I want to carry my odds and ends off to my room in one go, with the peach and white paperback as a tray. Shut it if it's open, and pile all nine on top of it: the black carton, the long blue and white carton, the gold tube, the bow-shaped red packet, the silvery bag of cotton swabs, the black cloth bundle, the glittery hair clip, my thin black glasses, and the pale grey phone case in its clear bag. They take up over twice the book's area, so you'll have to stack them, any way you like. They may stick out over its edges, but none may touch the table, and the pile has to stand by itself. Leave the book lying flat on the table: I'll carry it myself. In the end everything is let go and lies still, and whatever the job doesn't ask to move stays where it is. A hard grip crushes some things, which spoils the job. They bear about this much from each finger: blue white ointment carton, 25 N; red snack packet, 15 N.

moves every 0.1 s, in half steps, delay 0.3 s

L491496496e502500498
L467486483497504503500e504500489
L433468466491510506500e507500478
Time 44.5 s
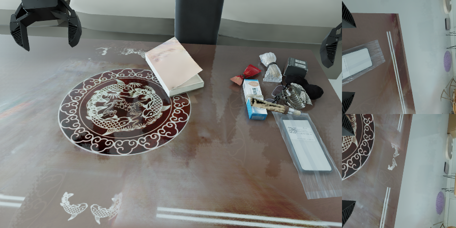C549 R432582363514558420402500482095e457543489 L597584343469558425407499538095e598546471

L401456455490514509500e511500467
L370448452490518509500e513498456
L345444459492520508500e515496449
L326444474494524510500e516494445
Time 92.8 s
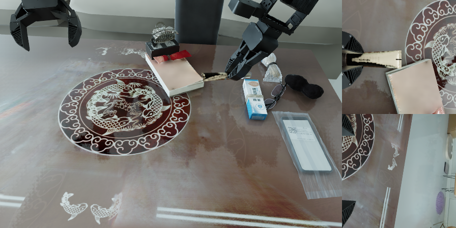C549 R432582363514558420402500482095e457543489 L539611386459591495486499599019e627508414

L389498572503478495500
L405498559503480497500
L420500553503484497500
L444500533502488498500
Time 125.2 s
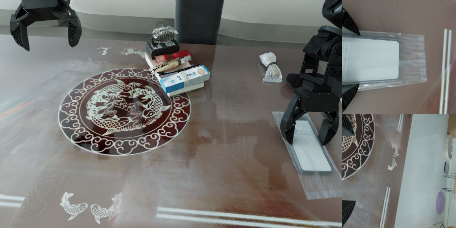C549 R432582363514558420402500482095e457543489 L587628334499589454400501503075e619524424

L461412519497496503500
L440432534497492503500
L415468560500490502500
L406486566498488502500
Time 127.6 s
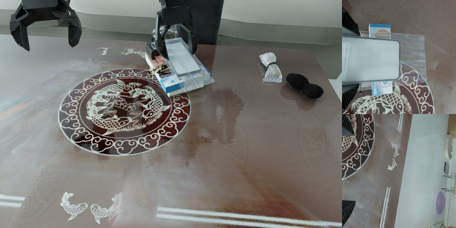C549 R432582363514558420402500482095e457543489 L509609397516588456406500466075e577546459

L499498496
L499498496
hold
L500508498
L500516498
L502518500
L500512500
L500512500
L498514500
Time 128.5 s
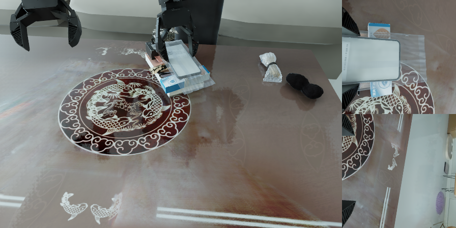C549 R432582363514558420402500482095e457543489 L509611397516588456406500466075e576546459

L500516502
L500512502e503498487
L500506502500500500514e503498487
L502502498500500498513
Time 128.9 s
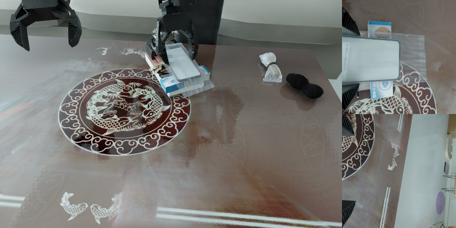C549 R432582363514558420402500482095e457543489 L509614396516588456406500465075e576546458

L502502500500500500511
L500502500500500500505
L500500502
hold
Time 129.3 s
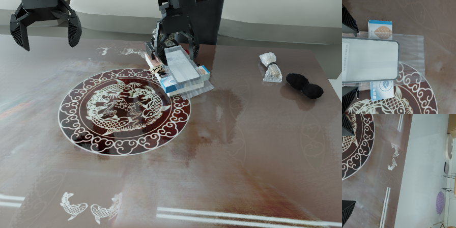C549 R432582363514558420402500482095e457543489 L509614396516588456406500465087e576546457

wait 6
L500482500
L502464500
L515468505500504502494
L535480508500508502494
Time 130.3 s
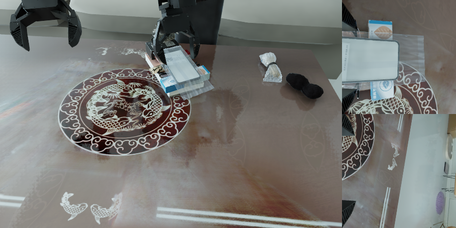C549 R432582363514558420402500482095e457543489 L509613397517588456406501465088e578546457

L570494519502512500487
L593498528502516500487
L612500532502520500487
L617500535502522502492
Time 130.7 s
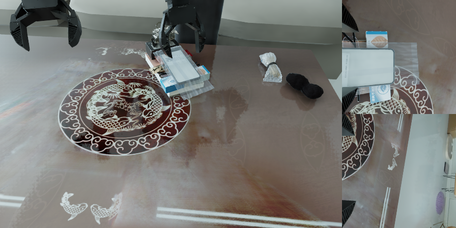C549 R432582363514558420402500482095e457543489 L516608399514589456404500470082e589545459

L621500534500522502500e634456539
L621502536500522500500e630442540
L623506538502520500500
L623512536504520499500
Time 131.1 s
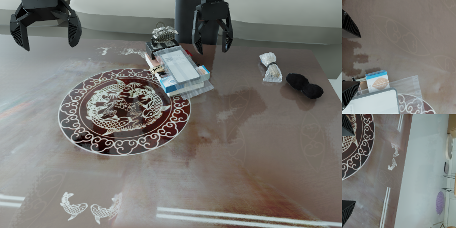C549 R432582363514558420402500482095e457543489 L541609405506589455401500486069e615539463

L623516536502518500500
L621520536502516498500
L608522535502514498500
L593522528502512500500
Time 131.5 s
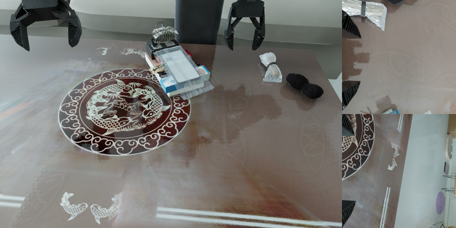C549 R432582363514558420402500482095e457543489 L565611412499589455400499500069e639524466

L568518521502510498500
L551512515500506498500
L522506507
L509504504
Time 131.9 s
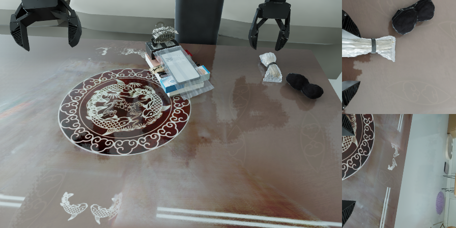C549 R432582363514558420402500482095e457543489 L585615418496590456400500509069e651509466

hold
hold
L500514490
L502526481
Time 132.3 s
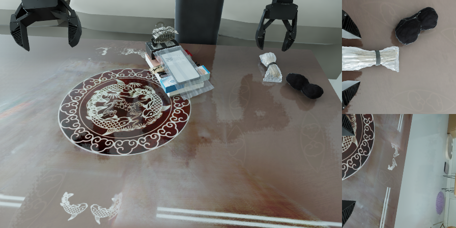C549 R432582363514558420402500482095e457543489 L587616419496590456401500510069e653506466

L505526476
L502514483
L499514488
L498516490
L498516490
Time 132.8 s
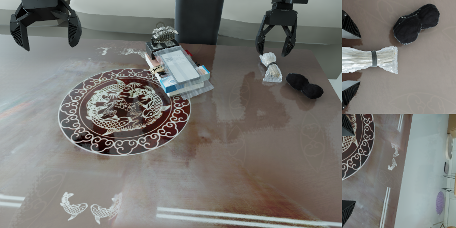C549 R432582363514558420402500482095e457543489 L588620416496590456401500510069e651509466

L498514490
L498514492
L498514492
L498514492
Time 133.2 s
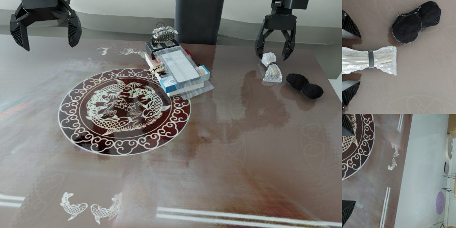C549 R432582363514558420402500482095e457543489 L588623415495590456401500510069e650511466

L499506494500498500494
L500502498500498500494
L498500498500500500488
L498500498500500500488
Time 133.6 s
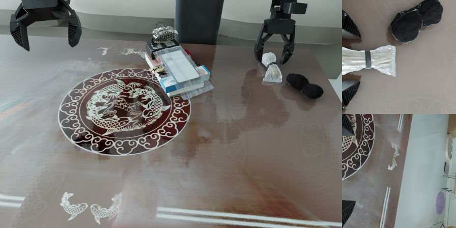C549 R432582363514558420402500482095e457543489 L588626414496590456400500510068e649513466

L500500498500500500488
L500500498500500500488
L500500498500500500488
L500500498500500500488
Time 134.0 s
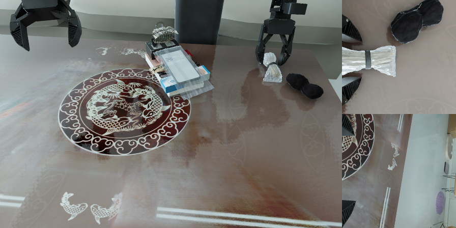C549 R432582363514558420402500482095e457543489 L588626414496590456400500510054e649513466

L500500498500500500488
L500500500500500500488
L500500500500500500488
L500500500500500500488
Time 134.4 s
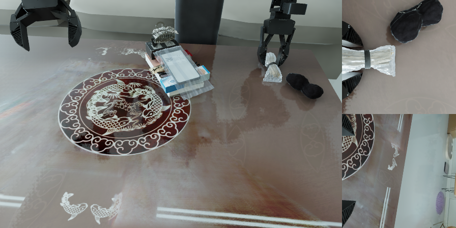C549 R432582363514558420402500482095e457543489 L588626413496590456400500510039e649513466

L500500500500500500488
L500500500500500500488
L500500500500500500488
L500500500500500500494
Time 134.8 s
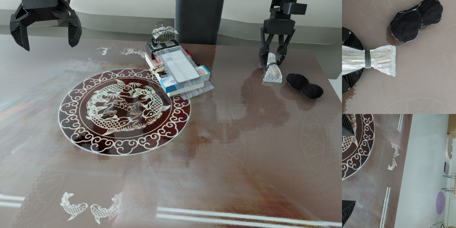C549 R432582363514558420402500482095e457543489 L588626413496590456400500510027e649513466

L500500500500500500494
L500500500500500500494
L500500500500500500504
hold
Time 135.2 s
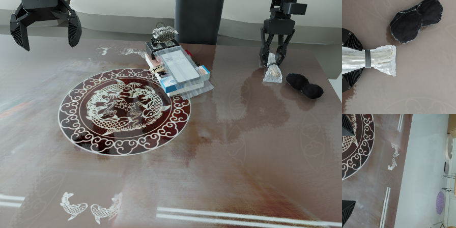C549 R432582363514558420402500482095e457543489 L588626413496590456400500510027e649512466

hold
L496478499
L493456497
L487422495
L479400497500504500500
L451412484500516502500
L429434477500526502500
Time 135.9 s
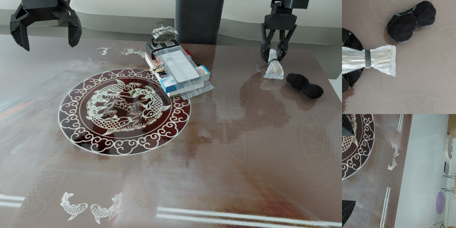C549 R432582363514558420402500482095e457543489 L587617413497590457400501509027e651509464

L401460461496538501500
L379482454496548501500
L372492449497550503500
L375494444497550503500
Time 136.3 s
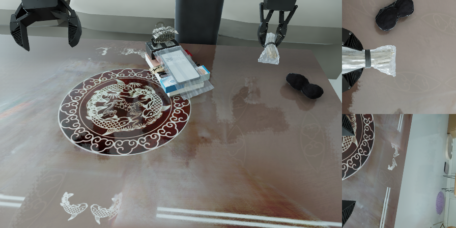C549 R432582363514558420402500482095e457543489 L573604410489591459404501527027e650509458

L375496448498550500500
L375496448498550500500
L373494449496550501500
L377496448496550499500
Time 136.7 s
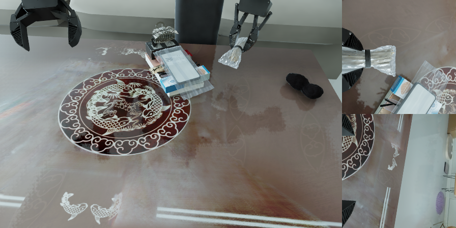C549 R432582363514558420402500482095e457543489 L547604402473590467421499561027e636522446

L391496455498544498500
L407496460498538498500
L434500470498528498500
L456500479498520498500
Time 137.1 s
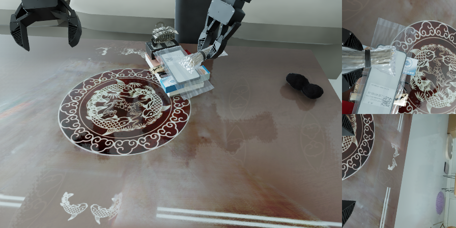C549 R432582363514558420402500482095e457543489 L521603393462590477447499585027e619528429

L483502489500510498500
L495500495
hold
hold
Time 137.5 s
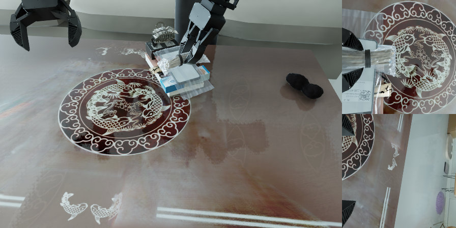C549 R432582363514558420402500482095e457543489 L510603389460590483461500592027e609526419

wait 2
L500512500
L500518500
L500518502
L500514502
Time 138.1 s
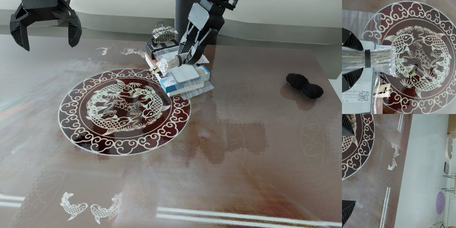C549 R432582363514558420402500482095e457543489 L511604388460590483461500592027e608526419

L500514502
L500516502
L499516504
L499514504
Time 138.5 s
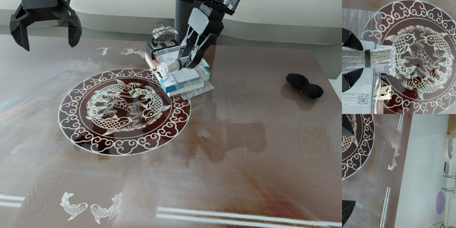C549 R432582363514558420402500482095e457543489 L511607388460590483461500592027e608526419

L499508504500500502520
L500504502500500500520
L503504503500500500516
L502502502500500500506
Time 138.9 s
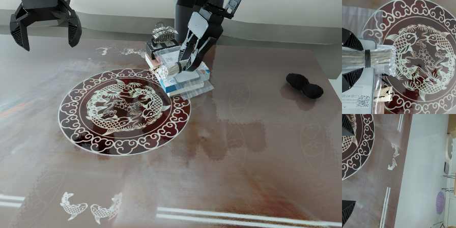C549 R432582363514558420402500482095e457543489 L510609388460590483461500592030e607527419

hold
hold
hold
hold
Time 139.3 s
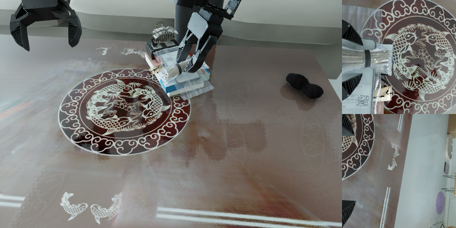C549 R432582363514558420402500482095e457543489 L511609388460590483461500592046e608527419

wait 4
L502480500
L504458501
L521444493500506500531
L538440487498512500531
L575462479498528498523
L598484482498542498509
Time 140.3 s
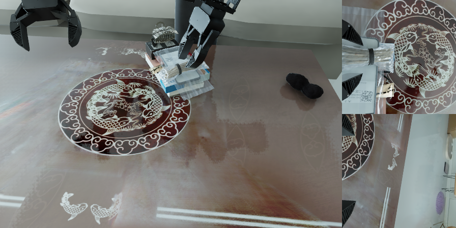C549 R432582363514558420402500482095e457543489 L513603390460590485463499593052e612523418

L626496477495546495500
L628496485497548497500
L632500484499548496500
L634502484499548494500
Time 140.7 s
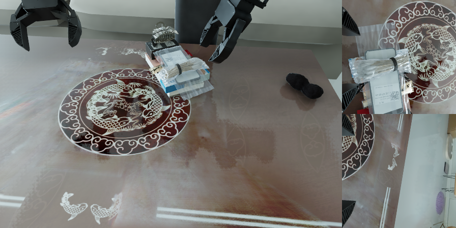C549 R432582363514558420402500482095e457543489 L532598387457590495489500599076e627510416

L633510480497546495500
L632516478497546497500
L633526480499540496500
L632534478499536494500
